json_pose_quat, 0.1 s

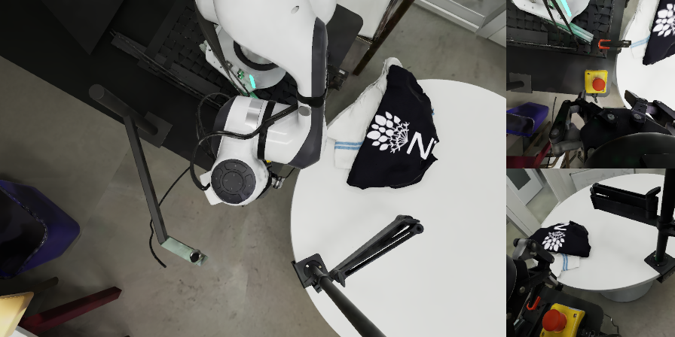R 266 127 255, -18 1 -98, -11 99 3, 88. Camera 337 159 1152, -8 -4 -100, -49 87 0
{"arm": {"position": [0.266, 0.127, 0.255], "rotation": [0.087, 0.056, -0.995, -0.012], "gripper": 0.088}}

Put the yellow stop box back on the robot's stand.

{"arm": {"position": [0.260, 0.116, 0.256], "rotation": [0.091, 0.050, -0.995, 0.004]}}
